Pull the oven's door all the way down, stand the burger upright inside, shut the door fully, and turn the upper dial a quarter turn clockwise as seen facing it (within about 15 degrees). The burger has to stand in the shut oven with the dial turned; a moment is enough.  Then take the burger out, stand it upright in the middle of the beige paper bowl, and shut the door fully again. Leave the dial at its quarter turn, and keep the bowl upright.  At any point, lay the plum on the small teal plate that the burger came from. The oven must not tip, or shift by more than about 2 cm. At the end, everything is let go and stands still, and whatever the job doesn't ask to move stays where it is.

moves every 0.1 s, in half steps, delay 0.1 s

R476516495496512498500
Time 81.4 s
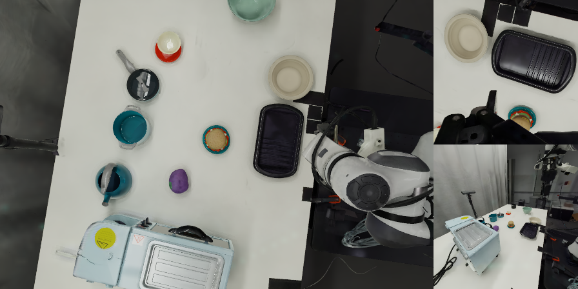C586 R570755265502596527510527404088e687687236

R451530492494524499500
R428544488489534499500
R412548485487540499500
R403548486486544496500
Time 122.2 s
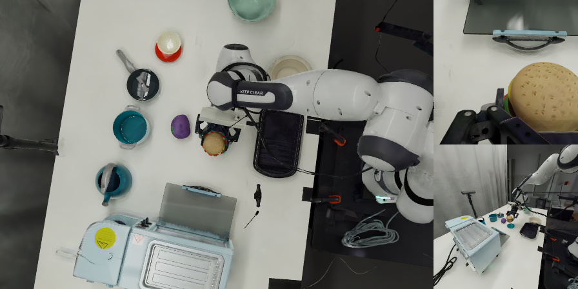C586 R501819265483563424402498520074e597702275

R471504401
R477504403
R480504407500506500490
R481502409500506500490
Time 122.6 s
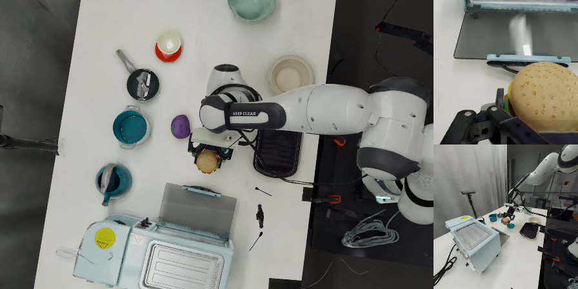C586 R496819250484563424402498519074e594702271

R482502412500508500490
R481502409500508500490
R483504408500506500490
R484506411500506500490
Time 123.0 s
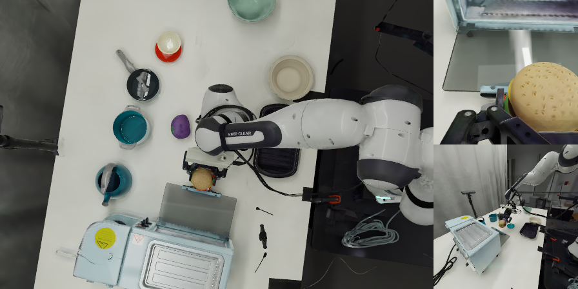C586 R492820236484563424402498519074e592702266

R484508411501506498490
R484512411501506498490
R484512411500506500490
R482512410500506500490
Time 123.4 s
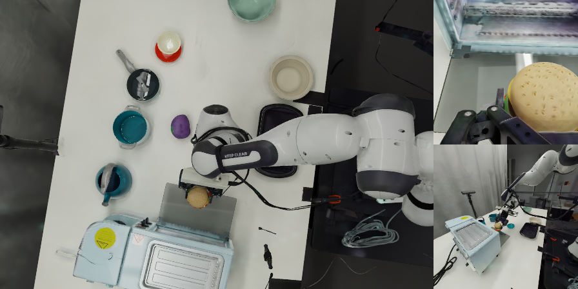C586 R489820222484564425402498519074e590703262

R481514409498506499490
R479514413498506499490
R474514413498506499490
R473516412500508500490
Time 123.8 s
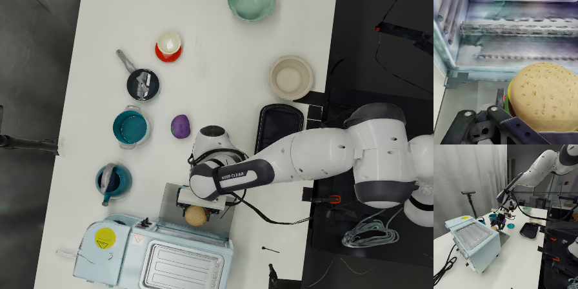C586 R487822208484564425402498519074e588704257

R473516412500508500490
R472516409500506500490
R472518409
R473518417497506501490
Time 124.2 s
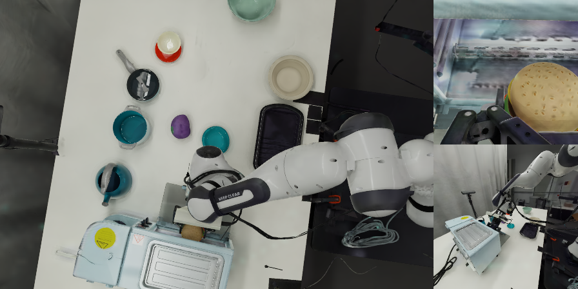C586 R484824194484564425402498519074e584707253

R476522434497506501490
R479526450498506499490
R484530473498506499490
R486534487498506499490
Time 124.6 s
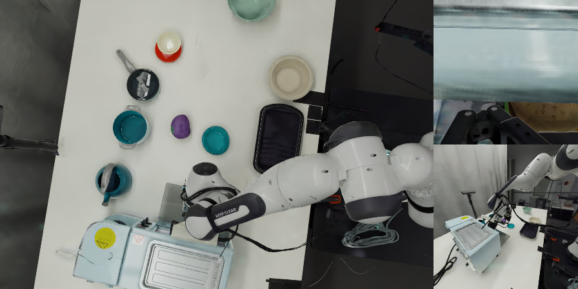C586 R481826184484564425402498519074e581710250

R489526495500506500490
R492518498499506502490
R495508497
R497506496
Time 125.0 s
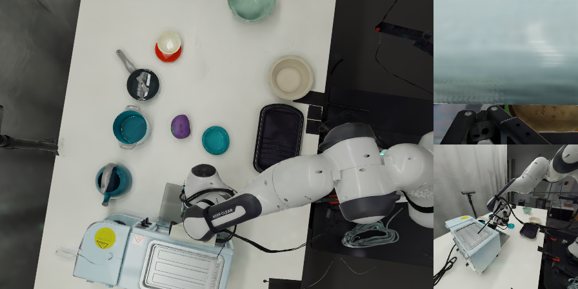C586 R481829184484564425402499520074e580713249

R497506496499504502514
R497506496499504502514
R499506497501502503514
R501506498501500503509
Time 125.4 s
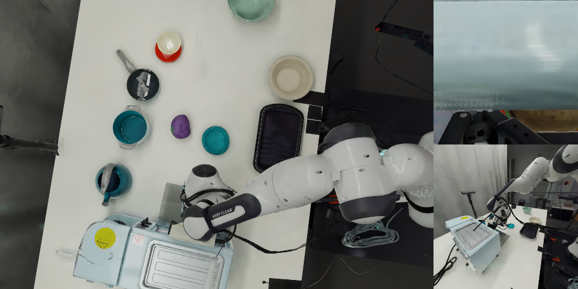C586 R480829184482563425403499522084e580713249

R510482536
R518460575
R521446601
R530436611
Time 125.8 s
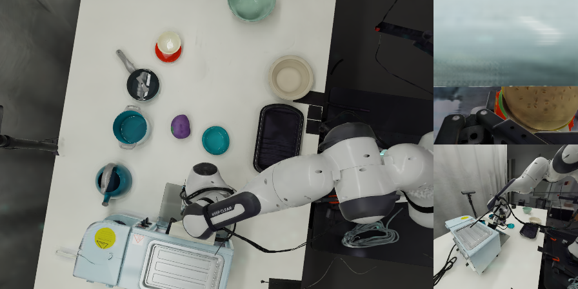C586 R478828189480563425403497524088e581711251

R538438604
R544448591502494496500
R544460576503494495500
R544468562504492495500
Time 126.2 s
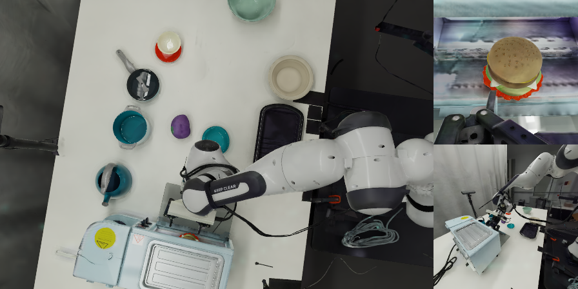C586 R478820204478562425403497526088e585707255

R541478544504492495500
R540482537504492495500
R539484534504492495500
R538484533503492495500
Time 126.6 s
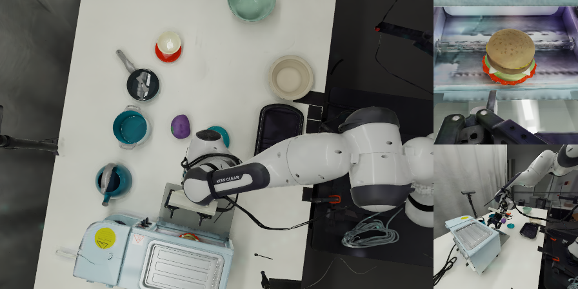C586 R479818209478562425403496526088e587705257

R537482535503492495500
R535484534503492495500
R536484532504492495500
R535484530504492495500
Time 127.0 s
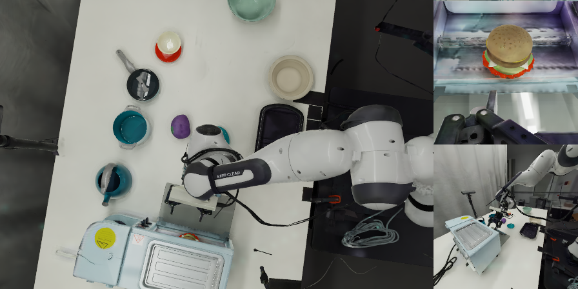C586 R479817212478562425403496525088e587704258

R536484528503492495500
R536486523503492495500
R534488518503494495500
R533490515503494495500
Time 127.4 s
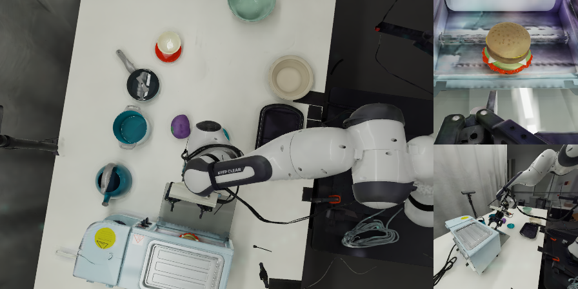C586 R479816214478562425403496525088e588704258

R534490512504494495500
R534490512503494495500
R534490512503494495500
R530490512503494495500
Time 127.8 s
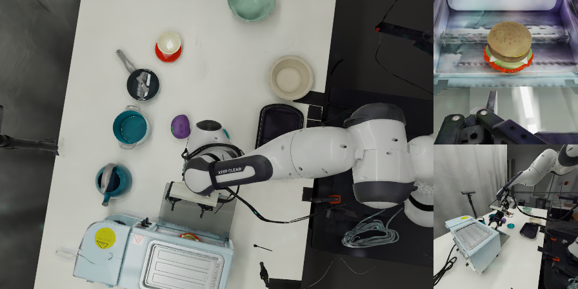C586 R481816214480562425403497524088e589703258

R520492509
R511496505
R504500500
hold
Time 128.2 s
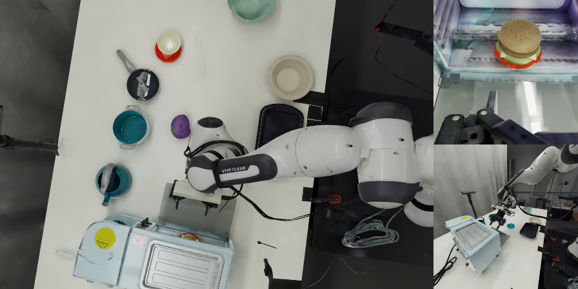C586 R484815216482563425402498521088e590702258

R497502496
R495502497
R495502497
R495502497
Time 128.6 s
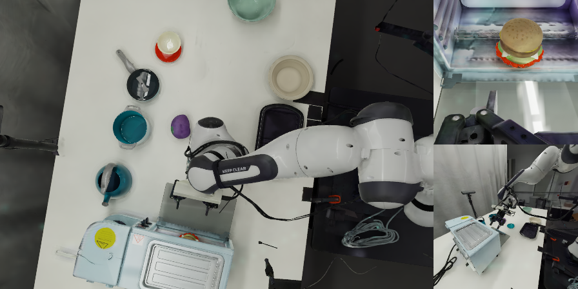C586 R484815216482564425402499522088e590701258

R495500497
R495502497
R495502497
R495500497
R494500499
R494500499
R494502499
R496502500
R496502500
R496504500
R489508528500500500473
R482514558500500500473
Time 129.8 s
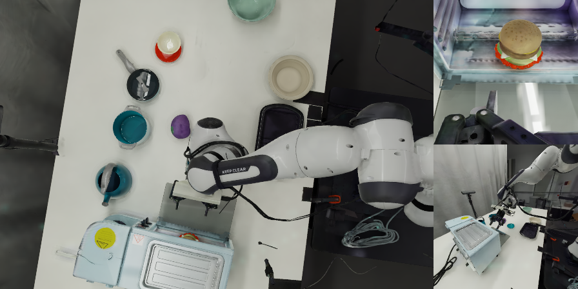C586 R484815216482564425402498522085e590702259

R478516580500500500475
R475516592498500499460
R473516596497500501465
R473516591497500501474
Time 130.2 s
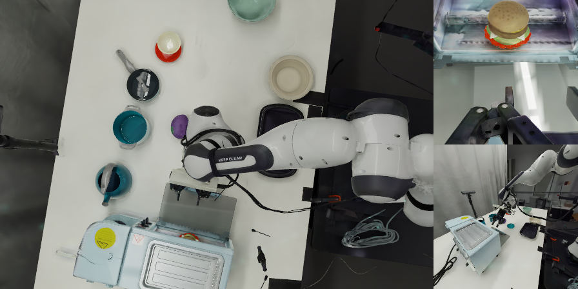C586 R481817227482565426403498522054e588705261

R470524588497498501460
R468530582497498501467
R467534580497498501476
R464548567496498503480
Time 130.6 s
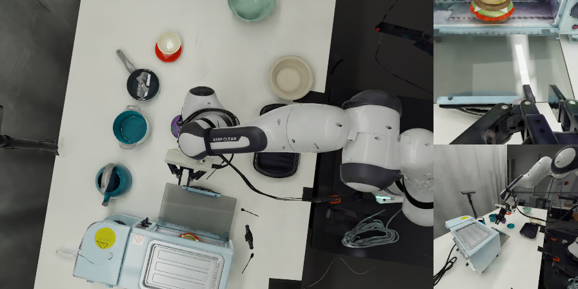C586 R477821242481565426403499523014e585711267

R463560556496498503489
R462574529496496503495
R463582505496496503500
R466580473496496503500
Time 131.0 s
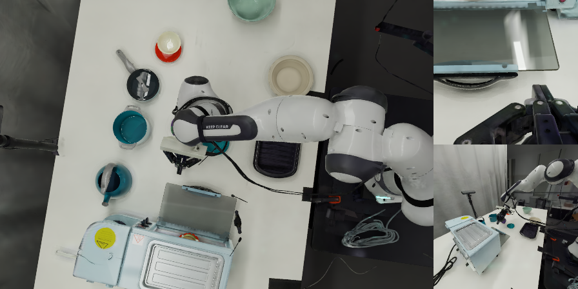C586 R473831248481565426403500524001e580720270

R468574450498496504500
R473554450499496506500
R472532452499498506500
R474514457498500508500
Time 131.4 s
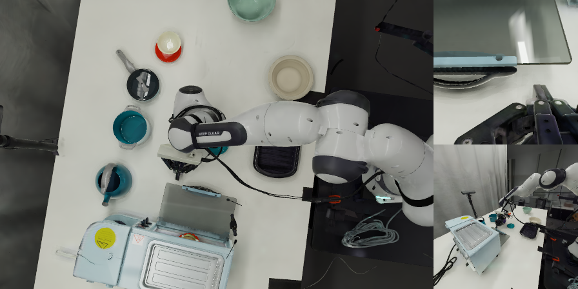C586 R471840242484564425402501522001e576728269

R475496464498500508500
R478486467499502506500
R481450475499502506500
R482418481498504504500
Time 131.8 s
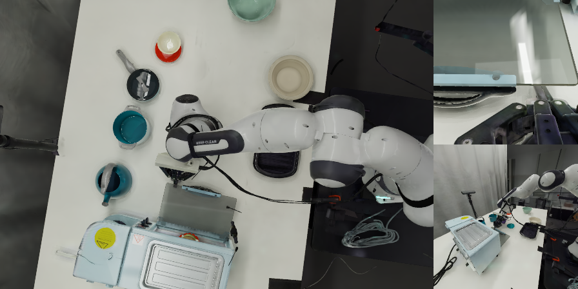C586 R468841236484564425402500520001e575729267

R484384473490504507500
R488358459481504507500
R492354432468502507500
R494360413458504509500
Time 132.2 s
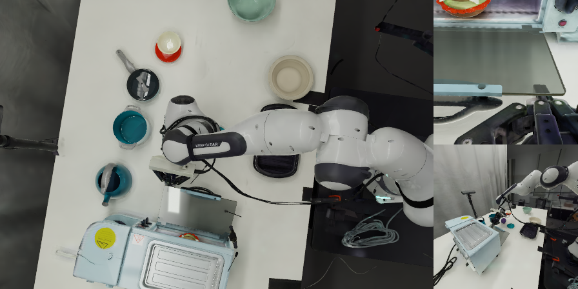C586 R464825231482560422402498521001e576725266

R497390408458504509500
R498418411460502510500
R501438421465502508500
R499454431469502510500
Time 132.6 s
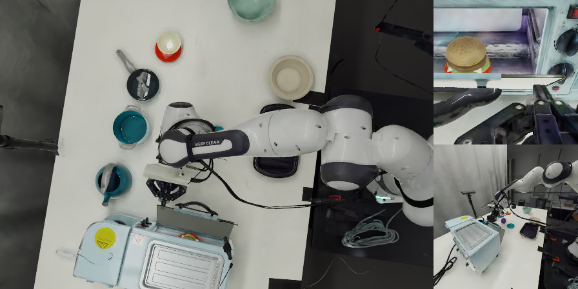C586 R462812217481544413402500522001e577722266

R496468443473502510500
R496478456478502510500
R496484465482502511500
R494484471484502510500
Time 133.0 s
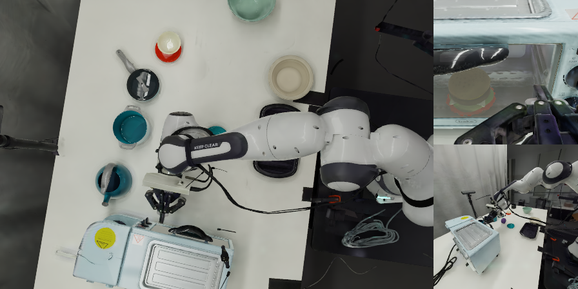C586 R461809209480537409402501522001e577723265

R492484474484502510500
R490484478487502509500
R491484482487504509500
R490484484487504509500
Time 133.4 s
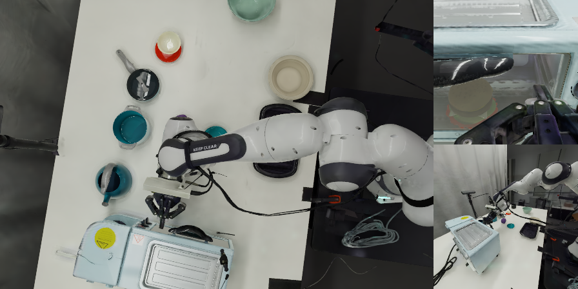C586 R461809205480533408402501521001e576724265

R488486483489504510500
R487486481489502510500
R489486482489502508500
R489484482489502508500
